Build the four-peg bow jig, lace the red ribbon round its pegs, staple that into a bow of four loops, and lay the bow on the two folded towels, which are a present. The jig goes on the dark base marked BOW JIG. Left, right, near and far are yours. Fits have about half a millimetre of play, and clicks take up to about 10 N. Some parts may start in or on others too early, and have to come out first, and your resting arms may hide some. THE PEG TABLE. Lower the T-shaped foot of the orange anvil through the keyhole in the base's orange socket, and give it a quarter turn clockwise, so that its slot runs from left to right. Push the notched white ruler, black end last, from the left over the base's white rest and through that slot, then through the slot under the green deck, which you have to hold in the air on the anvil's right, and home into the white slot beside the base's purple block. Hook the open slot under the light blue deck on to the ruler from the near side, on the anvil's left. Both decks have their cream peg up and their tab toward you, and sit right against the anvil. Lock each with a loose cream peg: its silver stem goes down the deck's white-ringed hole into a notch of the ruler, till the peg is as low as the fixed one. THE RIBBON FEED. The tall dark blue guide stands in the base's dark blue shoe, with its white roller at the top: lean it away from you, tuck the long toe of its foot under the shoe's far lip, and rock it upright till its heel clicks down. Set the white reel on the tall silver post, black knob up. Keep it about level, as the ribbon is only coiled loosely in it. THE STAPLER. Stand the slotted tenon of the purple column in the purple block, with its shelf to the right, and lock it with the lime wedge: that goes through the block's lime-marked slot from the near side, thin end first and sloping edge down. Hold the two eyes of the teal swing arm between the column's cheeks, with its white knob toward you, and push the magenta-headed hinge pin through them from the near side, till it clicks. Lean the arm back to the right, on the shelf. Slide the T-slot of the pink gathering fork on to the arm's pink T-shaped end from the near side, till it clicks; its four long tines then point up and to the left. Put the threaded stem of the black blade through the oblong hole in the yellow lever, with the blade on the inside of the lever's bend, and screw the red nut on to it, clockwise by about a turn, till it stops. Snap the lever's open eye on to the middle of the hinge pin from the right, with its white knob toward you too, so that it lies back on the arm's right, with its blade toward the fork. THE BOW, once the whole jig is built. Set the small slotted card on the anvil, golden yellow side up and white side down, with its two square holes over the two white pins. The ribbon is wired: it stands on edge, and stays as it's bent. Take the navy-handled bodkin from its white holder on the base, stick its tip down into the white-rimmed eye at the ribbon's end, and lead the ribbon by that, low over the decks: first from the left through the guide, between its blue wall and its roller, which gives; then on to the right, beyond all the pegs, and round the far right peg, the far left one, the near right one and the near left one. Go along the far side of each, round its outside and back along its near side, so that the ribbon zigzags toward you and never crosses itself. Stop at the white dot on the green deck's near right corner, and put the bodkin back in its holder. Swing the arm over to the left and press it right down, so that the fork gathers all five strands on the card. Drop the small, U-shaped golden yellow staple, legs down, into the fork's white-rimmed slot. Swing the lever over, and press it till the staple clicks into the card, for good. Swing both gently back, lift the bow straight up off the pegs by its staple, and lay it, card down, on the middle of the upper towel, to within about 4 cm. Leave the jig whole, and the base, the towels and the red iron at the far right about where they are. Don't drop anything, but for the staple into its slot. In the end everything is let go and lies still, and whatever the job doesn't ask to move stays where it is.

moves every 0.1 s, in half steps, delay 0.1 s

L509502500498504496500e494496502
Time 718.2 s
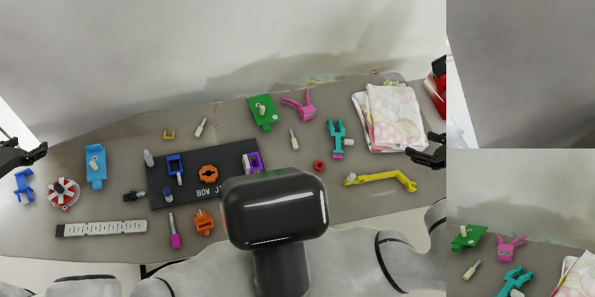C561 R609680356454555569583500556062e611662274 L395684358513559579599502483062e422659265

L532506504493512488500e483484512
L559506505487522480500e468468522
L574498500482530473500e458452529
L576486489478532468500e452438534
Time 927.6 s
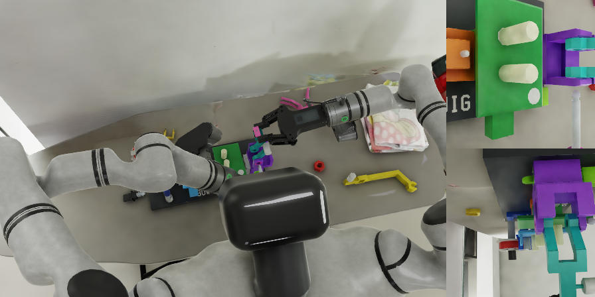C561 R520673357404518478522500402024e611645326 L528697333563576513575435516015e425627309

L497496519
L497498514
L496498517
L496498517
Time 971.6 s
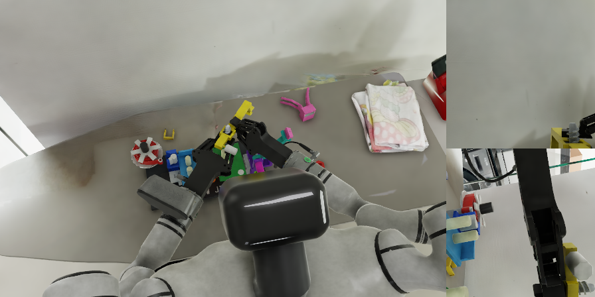C561 R506670364423503564507401513010e620655297 L505673355548500588588500452022e425659251

hold
hold
hold
hold
R500502500500500500518
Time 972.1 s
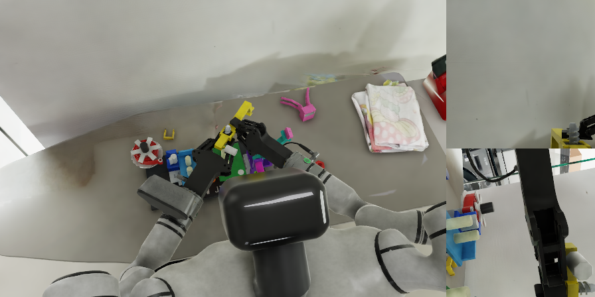C561 R506671364423503564507401512010e620655297 L505673355548500588588500452022e425659251

R500502500500500500518
R500500500500500500514
hold
hold
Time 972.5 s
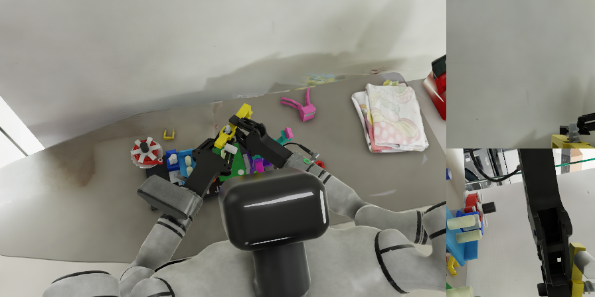C561 R506671363423503564507401513026e620655297 L505673355547500588588500453022e425659251

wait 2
R503500497
R508500494
R512502493
R512502493
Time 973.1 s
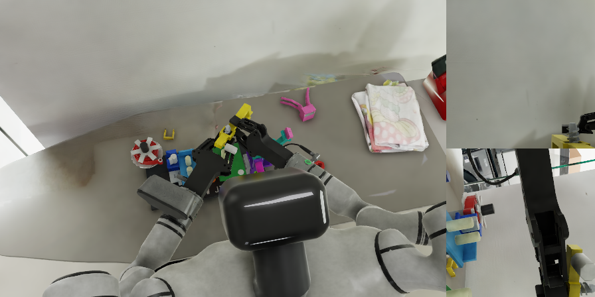C561 R507671363423502564507401512026e621655296 L505673355547500588588500453022e425659251

R510502493
R510502493
R511502495
R510502493
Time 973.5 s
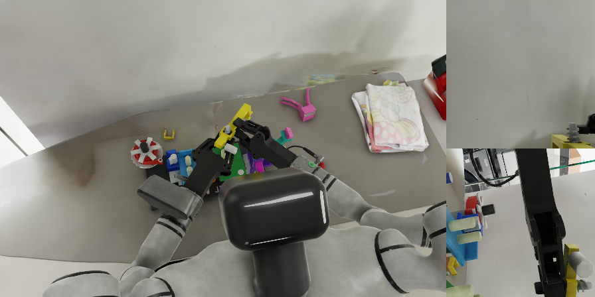C561 R508671361423502564507401512026e622653296 L505673355547500588588500453022e425659251

R510502493
R508502494
R509502496
R510502493
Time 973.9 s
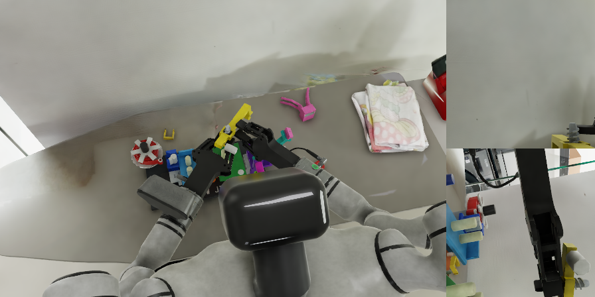C561 R510670360423502564507401512026e623652295 L505673355547500588588500453022e425659251

R510502493
R509502496
R506502498
R504502498
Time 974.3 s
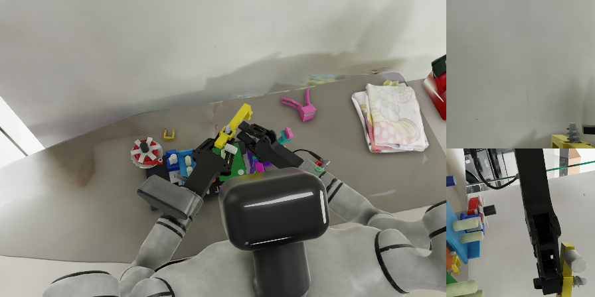C561 R511670359423502564507401512026e624651294 L505673355548500588588500452022e425659251

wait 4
Re501498502
R498500494501494497500e506490513
R495496489501488497500e515474529
R495496485500482496500e519460544
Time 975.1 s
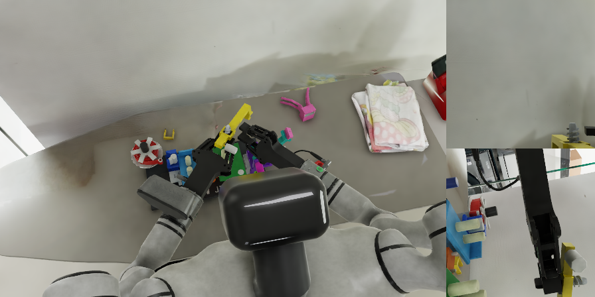C561 R512671359423503563507401513026e625650295 L505673355548500588588500452022e425659251

R498494481501478493500e521444554
R501494482502474490500e522430560
R504492485502474488500e519418564
R510492489504474483500e514406562
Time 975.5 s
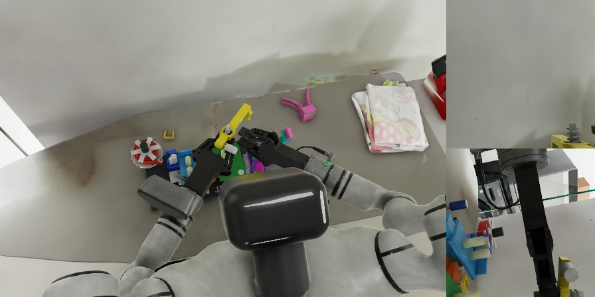C561 R511670354413507549501401515026e629637306 L505673355548500588588500452022e425659251

R515486494503476481500e508394558
R520484502502478480500e500388550
R525480507502480480500e494386537
R527476512504484479500e489386524
